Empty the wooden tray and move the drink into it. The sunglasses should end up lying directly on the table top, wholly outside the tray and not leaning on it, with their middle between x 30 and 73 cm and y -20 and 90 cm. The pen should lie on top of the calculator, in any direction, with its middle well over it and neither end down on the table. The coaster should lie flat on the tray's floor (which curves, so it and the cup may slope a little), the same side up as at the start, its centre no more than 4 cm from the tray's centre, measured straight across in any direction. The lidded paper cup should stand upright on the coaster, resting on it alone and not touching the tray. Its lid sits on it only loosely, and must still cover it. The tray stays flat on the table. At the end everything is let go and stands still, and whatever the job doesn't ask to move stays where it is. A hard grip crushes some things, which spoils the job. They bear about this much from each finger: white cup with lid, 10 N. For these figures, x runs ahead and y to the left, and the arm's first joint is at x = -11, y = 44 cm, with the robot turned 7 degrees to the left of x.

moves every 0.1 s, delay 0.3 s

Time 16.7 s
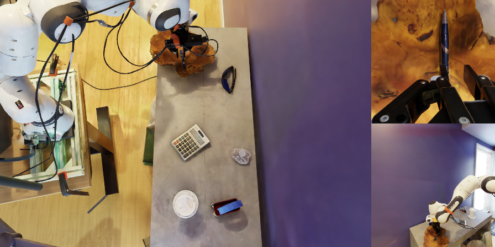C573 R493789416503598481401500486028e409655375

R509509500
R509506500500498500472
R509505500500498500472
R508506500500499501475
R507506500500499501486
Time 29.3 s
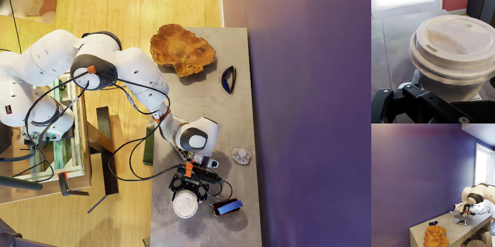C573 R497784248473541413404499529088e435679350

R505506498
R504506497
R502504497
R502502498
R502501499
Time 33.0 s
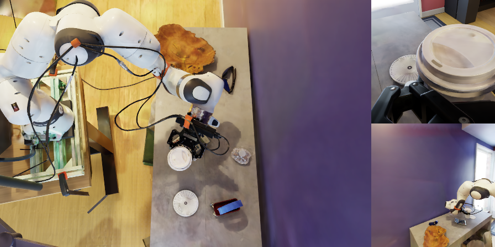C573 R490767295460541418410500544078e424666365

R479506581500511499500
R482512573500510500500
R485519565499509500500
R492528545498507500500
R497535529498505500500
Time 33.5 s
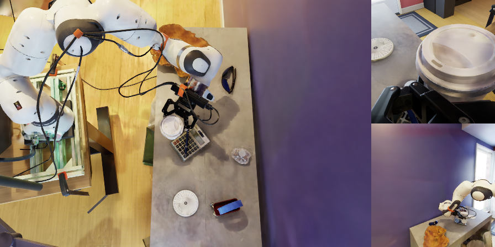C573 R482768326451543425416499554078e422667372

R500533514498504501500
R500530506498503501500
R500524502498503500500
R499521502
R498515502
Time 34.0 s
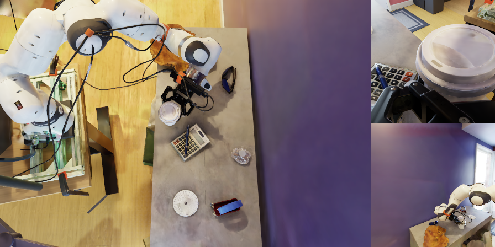C573 R480779338448543426418499558078e424675376

R497512502
R497509502
R498507502
R498506502
R498506502
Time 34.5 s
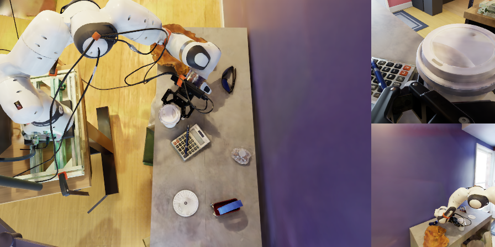C573 R480783338447541426419500558078e425679377

R498506502
R499505502
R500504501
R501502500
hold
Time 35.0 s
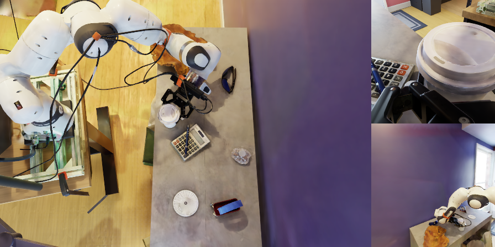C573 R479784338446542427420500560078e426679377

hold
hold
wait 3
R500499499500500501510
R500499499500499501510
R500500500500499501508
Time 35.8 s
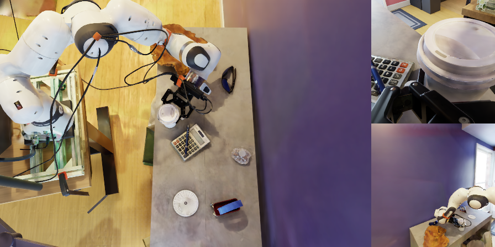C573 R479785338446542427420500560078e426680377

hold
R504499504
R508499509
R517496522
R524492533
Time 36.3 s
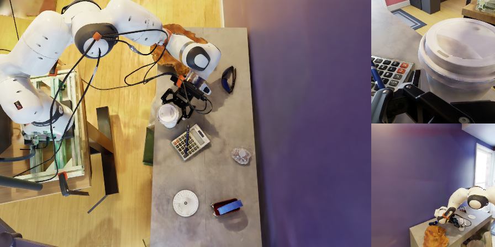C573 R479785338446542427420500560088e426681377

R526481539
R526472539
R521463523502503500500
R517457506505505498500
R511450480509510495462
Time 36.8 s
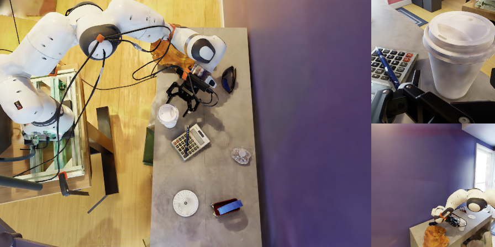C573 R487781348447543427419501559088e427684378

R507444461512513492462
R502445446515516489464
R498450439516517487475
R494463436517518484485
R492474436516517483495
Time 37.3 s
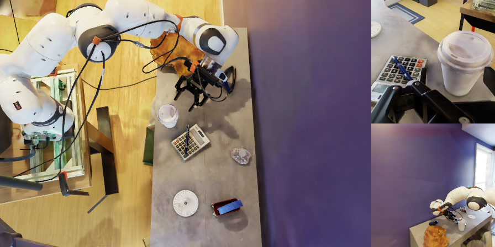C573 R495765342444552435426504567064e427679372

R491485437515517481500
R491491438514517481500
R491496440513517480500
R492499441513518480500
R494500441513518479500
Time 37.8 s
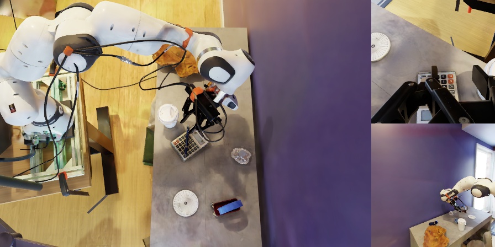C573 R499754315447574459444506582049e424662355

R495501441512518479500
R497504441512517479500
R498508442511516479500
R499515444510516478500
R499521444509516479500
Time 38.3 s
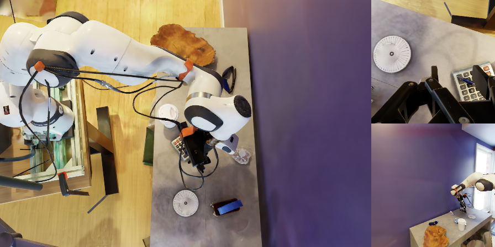C573 R500755288462591481467506594049e420654340

R499528448508515480500
R500533450507514481500
R501535459505511483500
R503536467503509486500
R503529481502506490500
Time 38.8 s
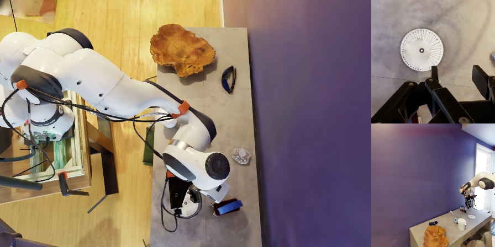C573 R502764261488599497492502600049e419654328

R503522491502503493500
R503512500502501496500
R502506504501499497500
R501502506
R500501506
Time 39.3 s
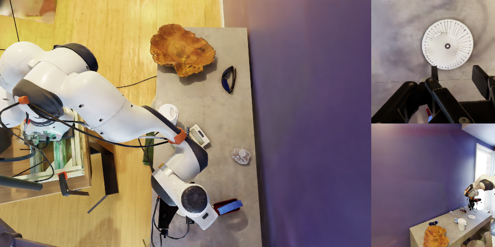C573 R502773252498600499501501600049e420656322

R499502506
R498502507
R498501506
R497500505
R497498503
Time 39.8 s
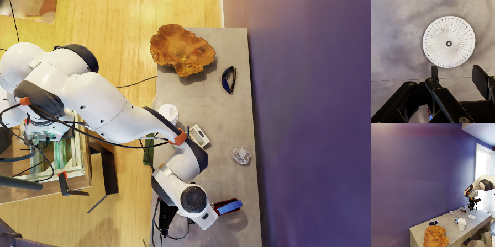C573 R503773252499600499501501600049e420657322

R498496502
R498496502
R499497501
hold
hold
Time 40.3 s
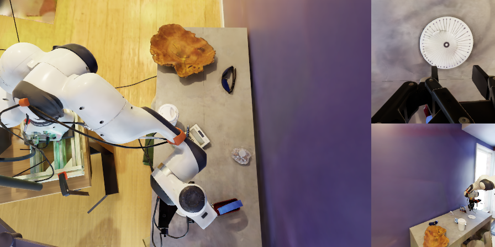C573 R503774253500600500500500600049e420656322

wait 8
R504506499
R508512499
R519528499
R529543497
R537553495
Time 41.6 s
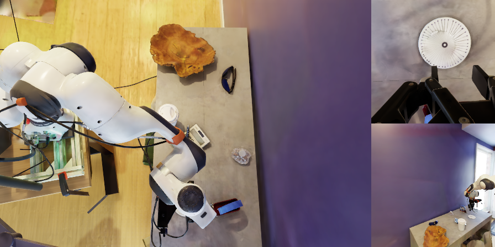C573 R502773254500600500499500600049e420657321

R540558493
R534552493
R528545493
R520534493
R515525494
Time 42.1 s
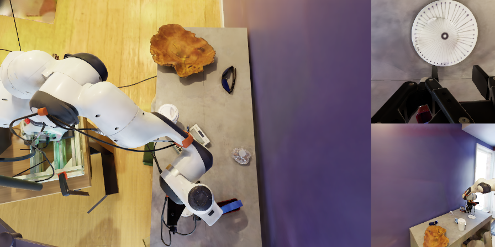C573 R511791254500600500498500600049e427667319

R507515495
R501508496
R495504498
R491503499
R486502501
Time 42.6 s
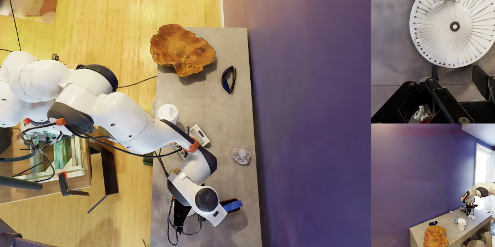C573 R513798253500600500498500600049e430675317

R482501502
R480498503
R477497504
R476497505
R476497505
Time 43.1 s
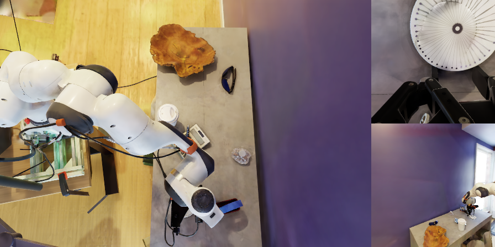C573 R510799252500600499499501600049e430674317

R476497505
R476497505
R476497505
R476497505
R476497505
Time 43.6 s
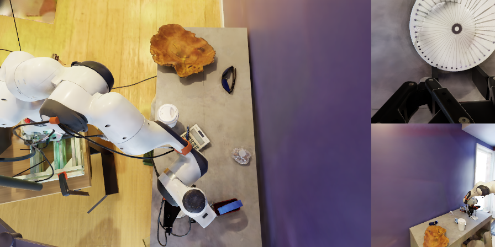C573 R503799252500600499499501600049e428670317

R476497504
R476497504
R476497503
R476497503
R476497503
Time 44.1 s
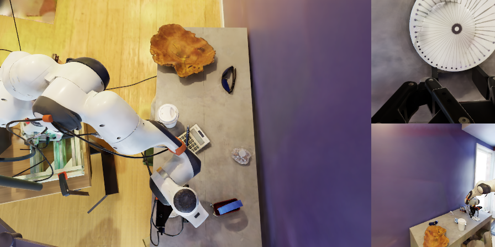C573 R497799252500600499499501600049e426666318

R475497503
R475497503
R475497503
R476497503
R477497503
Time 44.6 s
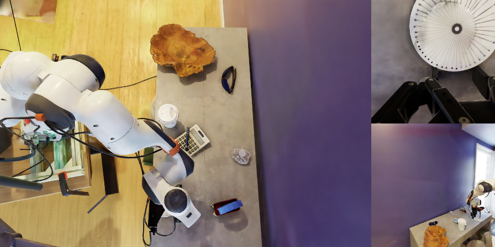C573 R489799252500600499499501600049e423662318

R479497503
R484497502
R489497502
R492497502
R495497501
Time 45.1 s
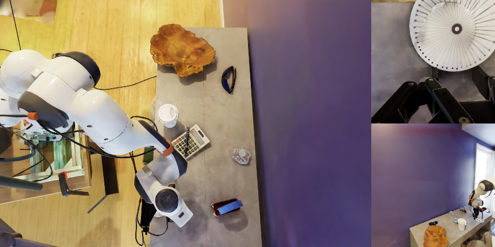C573 R484799252500600499499501600049e421659318

R495497501
R496497501
R497497500
R499497500
R500498499
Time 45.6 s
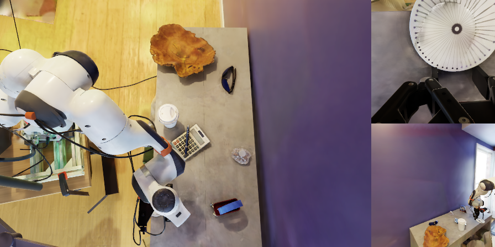C573 R482799253500600500499500600049e420658318

hold
hold
hold
hold
R501494500
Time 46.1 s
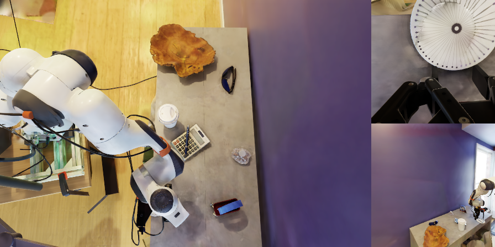C573 R482798253500600500500500600049e419657318

R501488500
R498479502497499500500
R494472504494498500500
R484476509485495500516
R476483513477493500516
R468491519469492499513
R463496524465491497500
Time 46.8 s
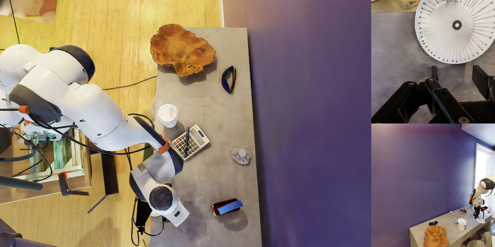C573 R481792252502600490496510599057e418654326

R461497526463490495500
R461497525461489494500
R464498518460488493500
R469497511459488493500
R475497503462490493500
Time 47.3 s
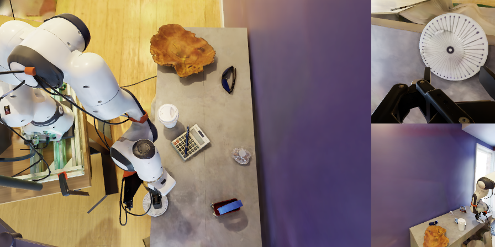C573 R467789261511586451486550585066e418656351

R482496498465491494500
R491497495472493495500
R497500495480494496500
R502504495488496497500
R504506495494498498500
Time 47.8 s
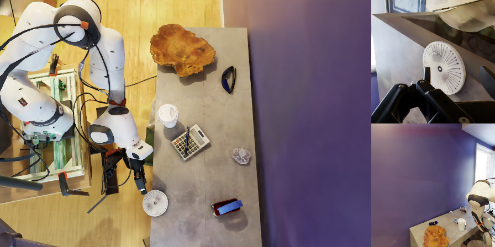C573 R456787265523560423483580557066e420677382

R504508496
R505509499
R506510501
R506510501
R505510501
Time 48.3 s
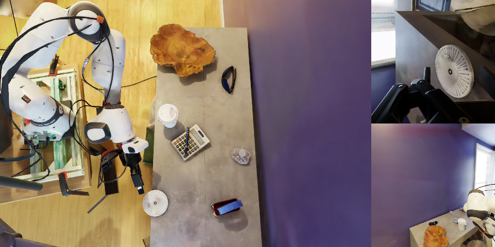C573 R455785264526553419482585549066e419689391

R504509500
R502506498
R501503498
R500501498
hold
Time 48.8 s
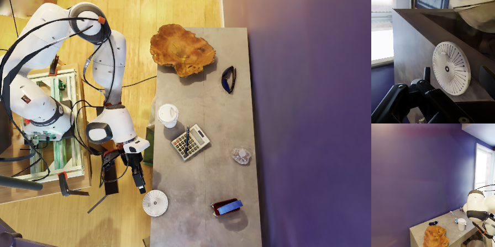C573 R457788264526553419483585550066e419691391

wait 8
R500505498
R501511494
R503521486
R506529478
R508526472
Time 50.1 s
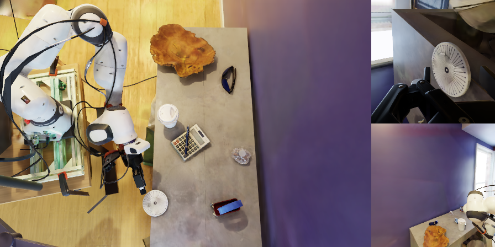C573 R457789264526553420483585551066e421693390

R510521469
R510513471e516527481
R510509476e512521485
R509504484499499500460
R507501490499499500460
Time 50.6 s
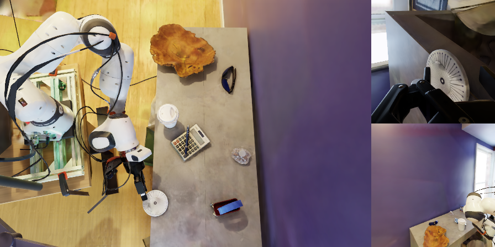C573 R458796256526554420484584551066e427698383

R506497494499498501460
R504493496499498501460
R503488495499499501460
R502485495499499501468
R501483496500499501478
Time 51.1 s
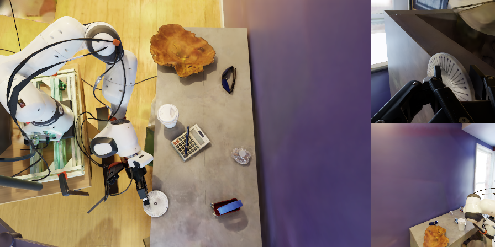C573 R460797254526553420484585551032e429701381

R500484499501500502484
R499488502502500503487e495486505
R498487504502500503488e494484506
R497488505502500503489
R496489506502501503490
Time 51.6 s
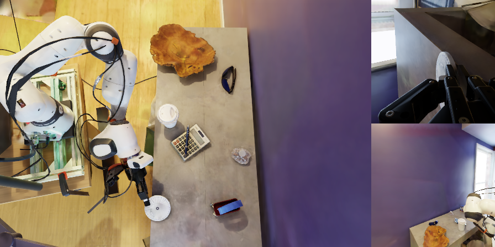C573 R461791251528551418485586549011e429699381

R496493505503501502491
R496493503502502502491
R496494502502502502491
R496495502
R497495501
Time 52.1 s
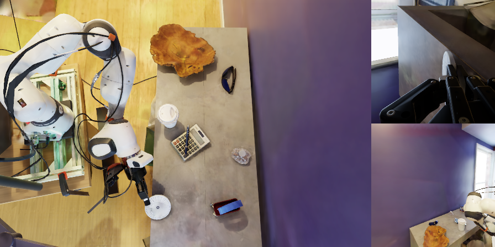C573 R461789251528552419484586549009e428697381

R497495501
R498495501
R498497502
R499499502
hold
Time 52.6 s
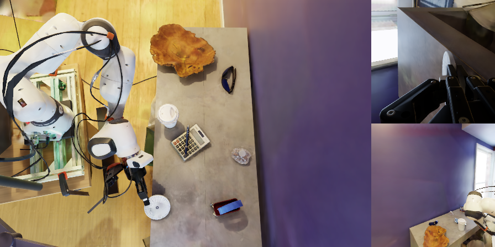C573 R461788251527553419483585550009e428695381

hold
hold
hold
R501494499
R501487499
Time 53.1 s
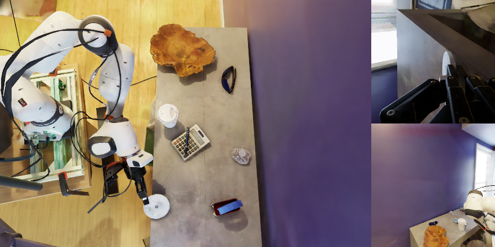C573 R460787252526554420483584551009e426692382

R501470503
R501456509
R502448530
R503446549
R504450569503499501491
R505453580503498502491
R505459585502498501491
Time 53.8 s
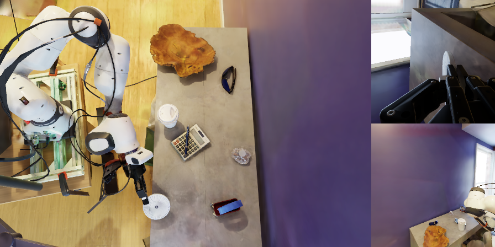C573 R462772255526551418485586548009e417684389

R506463586
R508469586
R512472585
R515475583
R519476582497499496491
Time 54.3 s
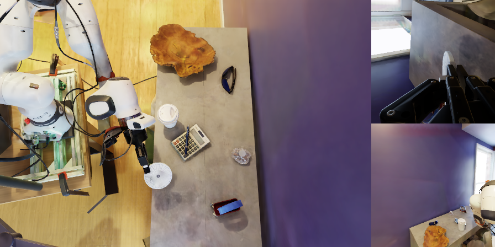C573 R463759286524555420482584552009e383672407

R523479583497499495491
R526482585497499495491
R527484587497500495491
R527486588497500495491
R527487589497500495491
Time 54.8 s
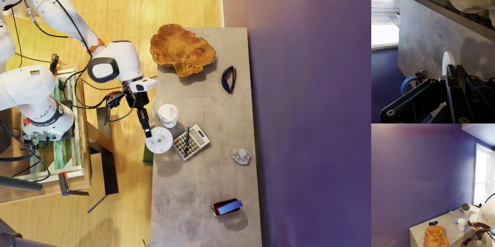C573 R465755318524557421479582553009e352674413

R526489590497499495491
R526491591497499495491
R525493591497499496491
R524498592496499496491
R524502592496499496491
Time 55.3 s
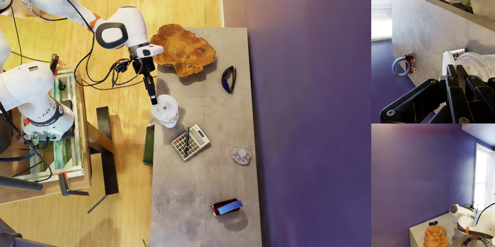C573 R469753351524557422481582554009e341680413

R525508592496499497491e525521512
R526514591496500497491e534522513
R526523590496500498491
R526529589497500498491
R525538586497500498491
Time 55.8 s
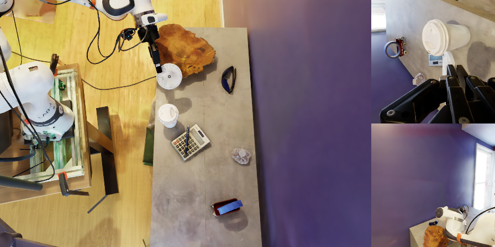C573 R473753384525557422481582554009e343684415

R523544584496500498491
R521549574496500498491
R518552565496499499491e553543508
R515556545497499499491e545539505
R511558529
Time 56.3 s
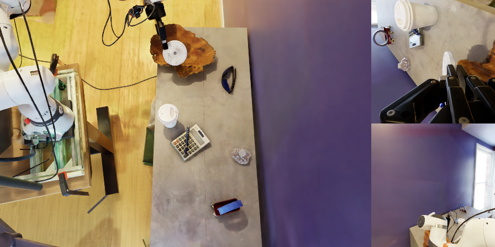C573 R478761414525557422483582554009e355690418

R509551515
R506544508497500500491
R503537505
R501533505
R500528505
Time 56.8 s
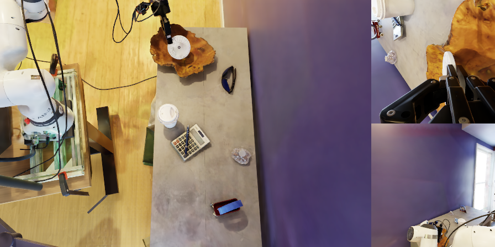C573 R481775424526555421484583553009e365699420

R500525505e511509499
R500523504e511508499
R500521503
R500520503
R499519503
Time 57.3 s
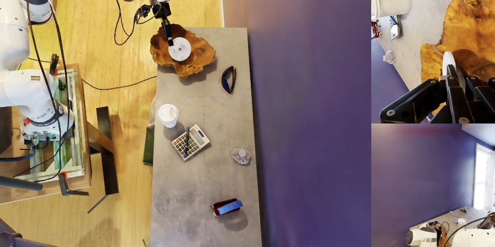C573 R481778425526554420484584552009e367701420

R499517503
R500511501
R501505500
hold
hold
